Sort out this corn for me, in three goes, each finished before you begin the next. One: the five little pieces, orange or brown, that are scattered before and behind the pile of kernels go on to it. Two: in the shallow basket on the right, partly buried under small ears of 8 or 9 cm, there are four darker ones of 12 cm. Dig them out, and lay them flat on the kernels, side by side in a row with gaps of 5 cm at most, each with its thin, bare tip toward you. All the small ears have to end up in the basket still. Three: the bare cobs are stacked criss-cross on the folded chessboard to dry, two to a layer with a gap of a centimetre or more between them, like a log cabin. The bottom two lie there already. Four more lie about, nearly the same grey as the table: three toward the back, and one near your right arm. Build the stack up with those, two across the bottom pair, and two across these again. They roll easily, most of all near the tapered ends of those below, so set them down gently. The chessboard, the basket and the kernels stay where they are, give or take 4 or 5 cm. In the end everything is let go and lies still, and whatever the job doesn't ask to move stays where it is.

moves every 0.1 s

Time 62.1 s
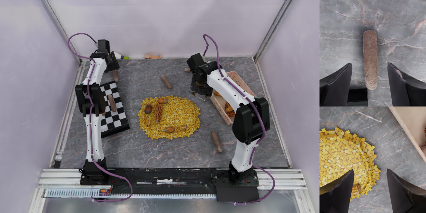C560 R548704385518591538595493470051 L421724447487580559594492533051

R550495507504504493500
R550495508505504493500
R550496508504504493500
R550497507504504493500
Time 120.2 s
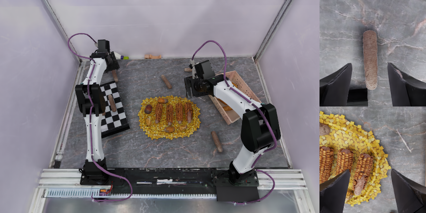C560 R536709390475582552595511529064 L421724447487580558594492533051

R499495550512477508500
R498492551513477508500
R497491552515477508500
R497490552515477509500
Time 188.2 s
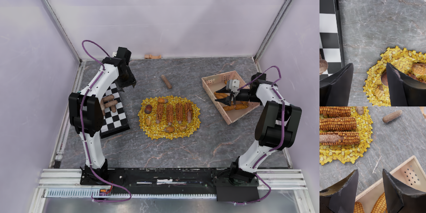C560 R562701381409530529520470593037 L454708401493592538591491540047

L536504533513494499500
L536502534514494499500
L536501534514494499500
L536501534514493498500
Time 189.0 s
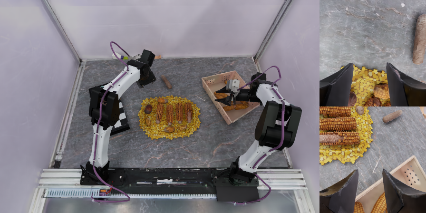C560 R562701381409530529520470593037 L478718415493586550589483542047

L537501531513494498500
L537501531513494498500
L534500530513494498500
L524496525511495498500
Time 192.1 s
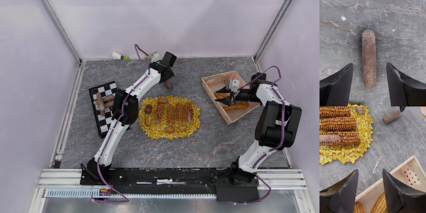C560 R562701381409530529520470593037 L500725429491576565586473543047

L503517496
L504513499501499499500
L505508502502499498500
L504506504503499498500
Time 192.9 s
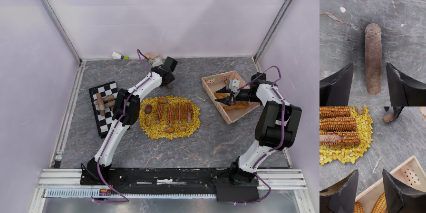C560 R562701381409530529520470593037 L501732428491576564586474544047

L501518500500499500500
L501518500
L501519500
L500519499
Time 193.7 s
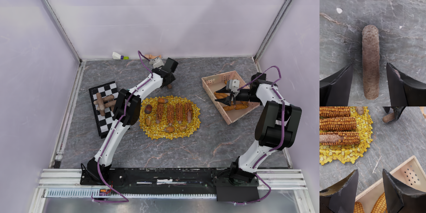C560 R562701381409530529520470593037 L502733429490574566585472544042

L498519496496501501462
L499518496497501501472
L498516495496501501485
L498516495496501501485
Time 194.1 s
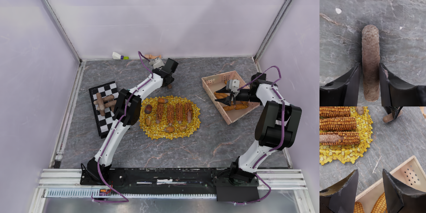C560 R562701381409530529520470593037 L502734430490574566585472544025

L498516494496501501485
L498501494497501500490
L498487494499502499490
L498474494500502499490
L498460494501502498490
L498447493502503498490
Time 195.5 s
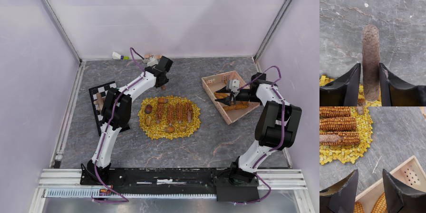C560 R562701381409530529520470593037 L492721418489576564588477542025

L460438496513503497490
L461442496514503498490
L463447494513503499490
L463451492512503500490
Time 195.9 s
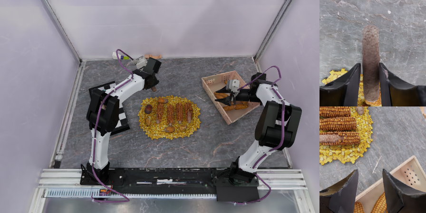C560 R562701381409530529520470593037 L481716414488574566589478541025

L463451492511503500490
L461452492510503500490
L459453491509503500490
L459455490509503501490
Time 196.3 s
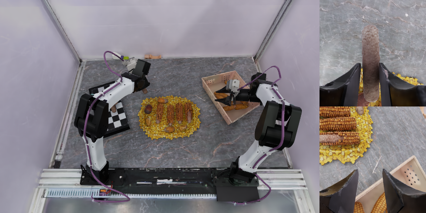C560 R562701381409530529520470593037 L467711408486573567590481540025

L460458488508503502490
L461460486507503502490
L461461486506503503490
L460462485506503503490
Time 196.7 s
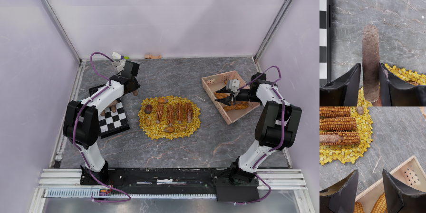C560 R562701381409530529520470593037 L457708403484573566590484540025

L458464483504503504490
L458468480502503504490
L458470479501503505490
L457474477500503505490
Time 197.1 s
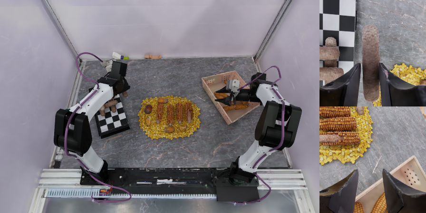C560 R562701381409530529520470593037 L443703398480573566591489540025

L458479476499503505490
L458482475498503505490
L462488477498504504490
L468492480498504504490
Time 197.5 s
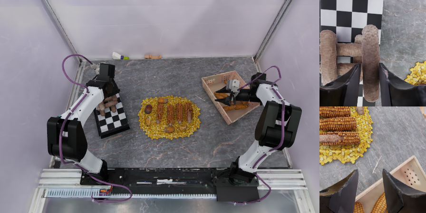C560 R562701381409530529520470593037 L431703392476575561591495541025

L479492485500504502490
L487494490501504502490
L491495494502504501490
L491495496503503501490
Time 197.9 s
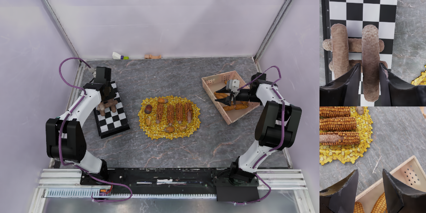C560 R562701381409530529520470593037 L427707388476579557592500540025

L492490499505503501490
L494489503506502500490
L497488505507502500490
L497489506507502500490
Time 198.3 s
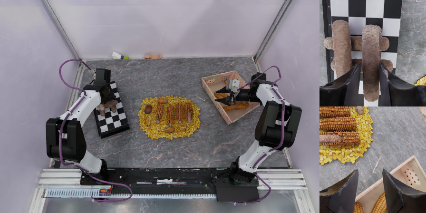C560 R562701381409530529520470593037 L426710386475580555592501539025

L497491506507501500490
L497492506506501500490
L497493506506501500490
L497492506506501500490
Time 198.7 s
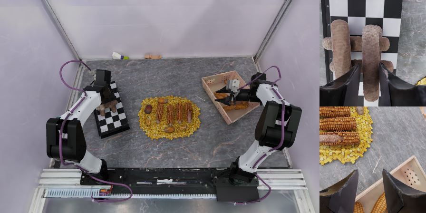C560 R562701381409530529520470593037 L426711386475579556592501539025

L497492506505501500490
L497490506505501500490
L497489506505501500490
L497488506506501500490
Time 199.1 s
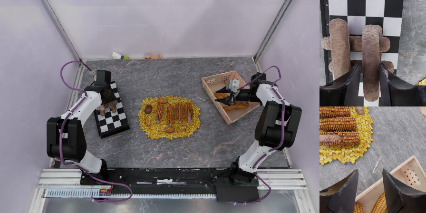C560 R562701381409530529520470593037 L426712386475579556592501539025

L496487506506501500490
L497488506506501499490
L497489504505501499490
L499490502504501499490
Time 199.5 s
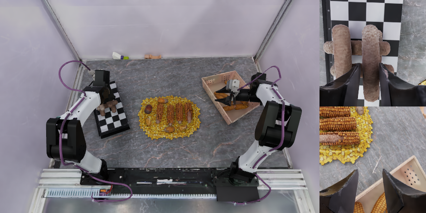C560 R562701381409530529520470593037 L425711388476578558592500538025

L501492501
L501495500
hold
L500502499
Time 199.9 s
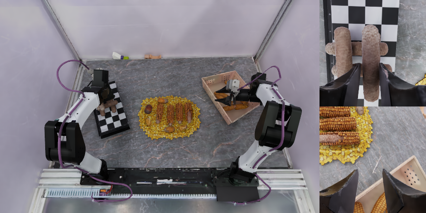C560 R562701381409530529520470593037 L426708388477576560593499538025

L500502499
L500502499
L500502499
L500502499
L500502499
L500502499
L500502499
L500502499
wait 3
L500507499497499500490
L500513499496499500490
L500517499494499500490
L500519499494499500490
L500514500495499500490
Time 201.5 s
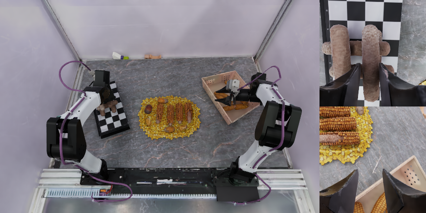C560 R562701381409530529520470593037 L426712388477578558593500538025

L500508500497499500490
L500507499497499500490
L500507499497499500490
L500507499497499500514
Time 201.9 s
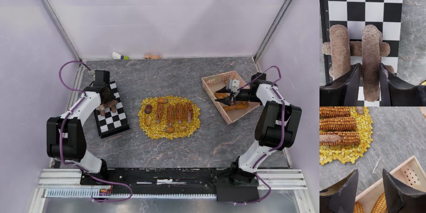C560 R562701381409530529520470593037 L426712388476578558593500538025

L500507499497499500511
L500507499497499500510
hold
L500495501
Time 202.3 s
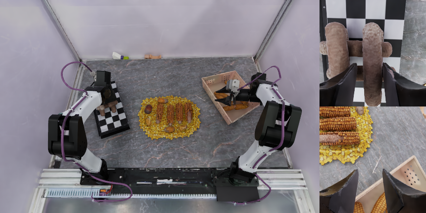C560 R562701381409530529520470593037 L425715388476580555593502538036

L500496501
L500487501
L500478501
L500467501
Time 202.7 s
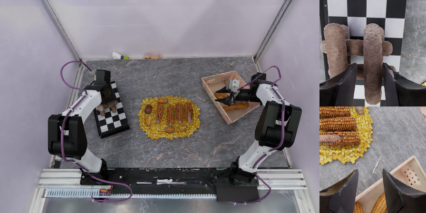C560 R562701381409530529520470593037 L425713387476581553592502538036

L500459502
L500455501
L500452499
L500453498
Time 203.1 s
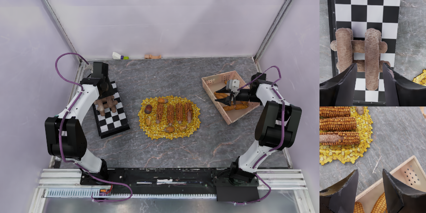C560 R562701381409530529520470593037 L426704388476581554592502539036

L500455496
L500468495
L500480495
L500488495
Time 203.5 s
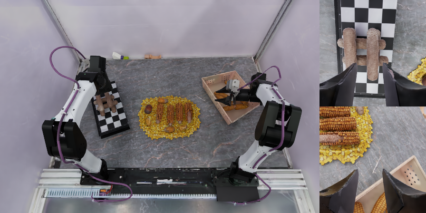C560 R562701381409530529520470593037 L425695388476581553592502539036

L500490497
L500489500504501500500
L501489502504500500500
L501489502504501500500
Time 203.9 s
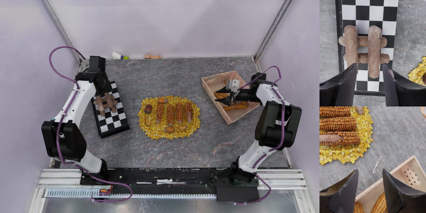C560 R562701381409530529520470593037 L425694387476581553592502539036

L501492502503500500500
L501495503
L501497503
L501498503
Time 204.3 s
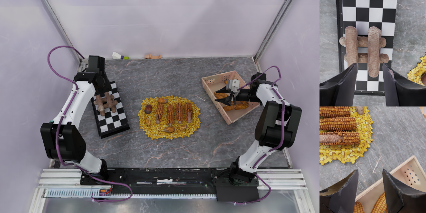C560 R562701381409530529520470593037 L425693387476580554592501539036

L500499502
hold
hold
hold
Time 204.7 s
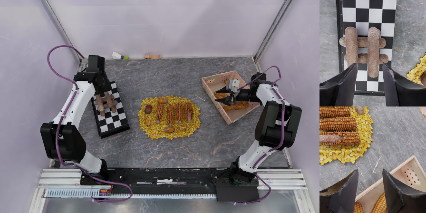C560 R562701381409530529520470593037 L425692387476580555592501539036

hold
hold
hold
hold
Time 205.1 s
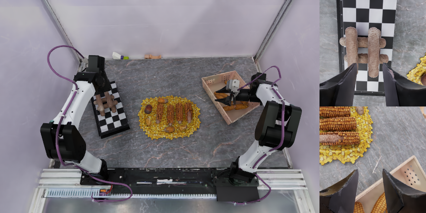C560 R562701381409530529520470593037 L425692387476580555592501539036

hold
hold
hold
hold
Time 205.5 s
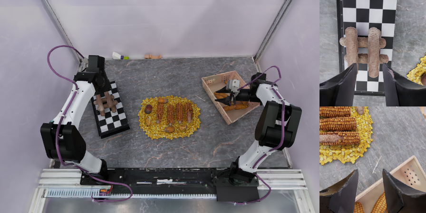C560 R562701381409530529520470593037 L425692387476580555592501539036

hold
hold
hold
hold
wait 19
done
